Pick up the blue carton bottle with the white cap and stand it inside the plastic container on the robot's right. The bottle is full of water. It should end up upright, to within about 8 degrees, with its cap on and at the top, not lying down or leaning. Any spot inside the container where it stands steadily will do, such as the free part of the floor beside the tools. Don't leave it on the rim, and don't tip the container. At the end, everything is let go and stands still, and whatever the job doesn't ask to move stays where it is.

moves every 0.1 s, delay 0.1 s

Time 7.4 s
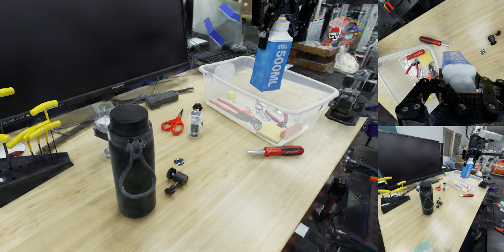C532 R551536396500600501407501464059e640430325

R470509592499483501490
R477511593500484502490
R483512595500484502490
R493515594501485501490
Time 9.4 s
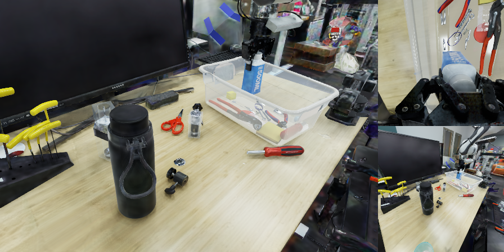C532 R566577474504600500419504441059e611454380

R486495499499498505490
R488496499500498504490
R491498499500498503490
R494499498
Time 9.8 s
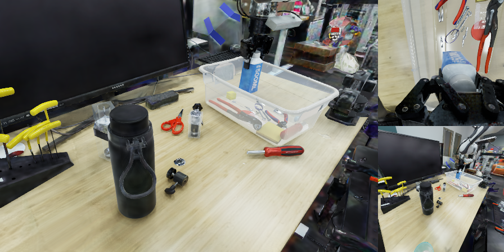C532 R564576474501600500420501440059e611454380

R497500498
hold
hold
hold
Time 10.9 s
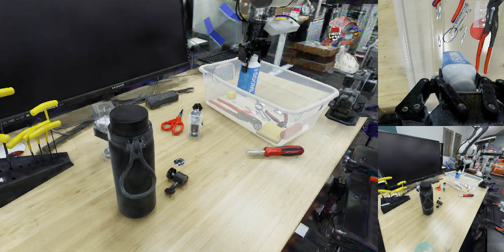C532 R563580473499600500420500439059e610455381

R501518497
R501514497
R501509497
R501506497
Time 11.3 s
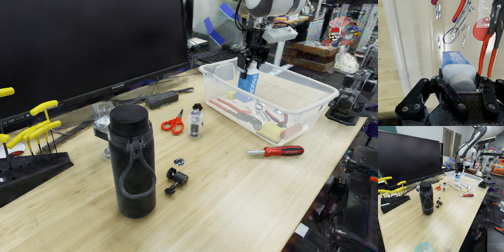C532 R563586473500600500420500439059e609458382

R500504497
R500503497
R500503497
R501503497
R501503497
R501503498
R501502498
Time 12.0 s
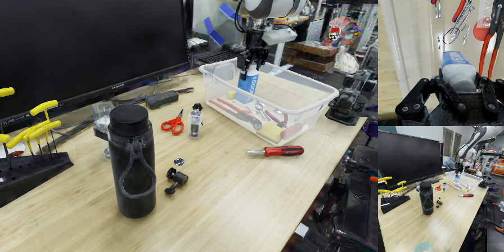C532 R563587473500600500420500439059e608458383

hold
hold
hold
hold
R500499500500500500522
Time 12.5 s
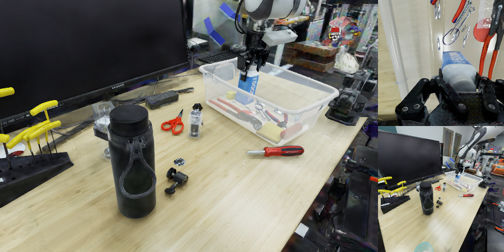C532 R563587473500600500421500439059e608458383

R500500500500500500522
R500499500500500500522
R500499500500500500515
R501490499
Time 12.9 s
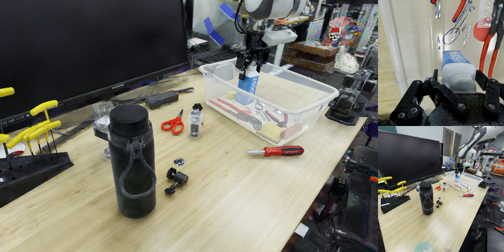C532 R563587473499600500421500439080e609458382

R501480498
R501467498
R502458496
R503452496
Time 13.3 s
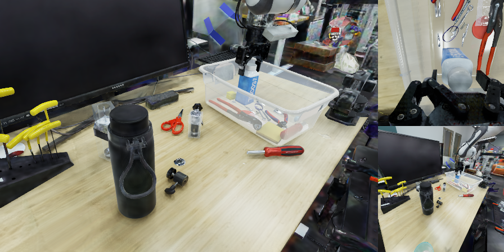C532 R562580474498600501421499439080e610455380

R505451496
R506451497
R506452498
R507467500499501497500
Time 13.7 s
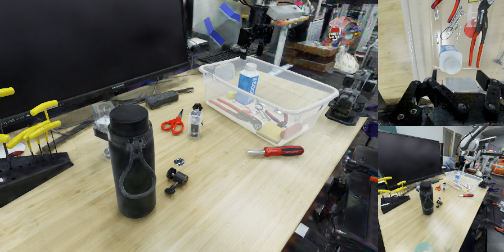C532 R561567473497600501421498439080e613450376

R507482501499501497500
R507496502499501497500
R507503503499501497500
R507505503499501496500
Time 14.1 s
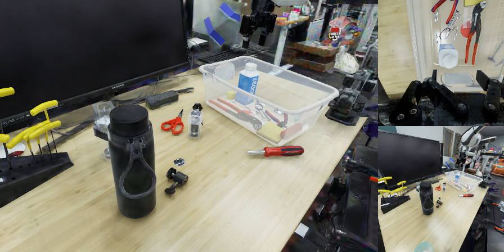C532 R561559472497600501421498439080e614447373

R507505503499501497500
R506504504500501497500
R503504505
R501503504
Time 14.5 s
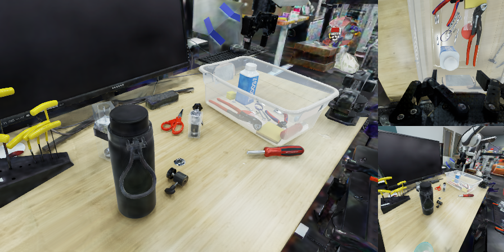C532 R563560472498600499420498439080e614447373

R500501504
R500500503
hold
hold
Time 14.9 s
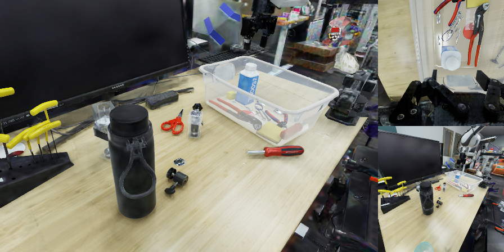C532 R563560473499600500421499439080e614448374

hold
hold
hold
hold
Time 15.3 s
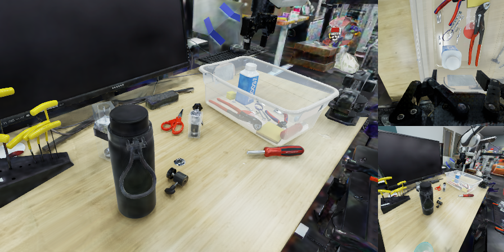C532 R563560473500600500420500440080e614448374

hold
hold
hold
hold
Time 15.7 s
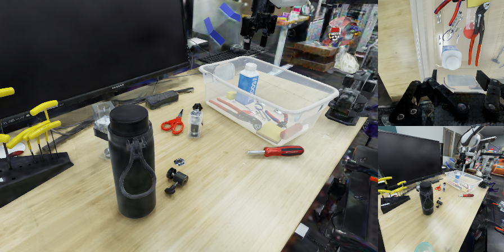C532 R563560473500600500420500440080e614448374

hold
hold
hold
hold
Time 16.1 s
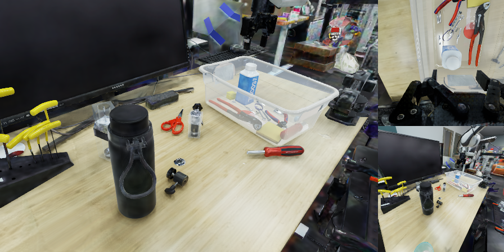C532 R563560473500600500420500440080e614448374

hold
hold
hold
hold
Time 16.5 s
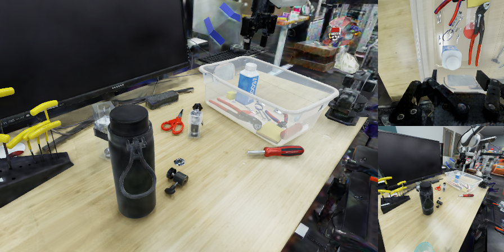C532 R563560473500600500420500440080e614448374

done
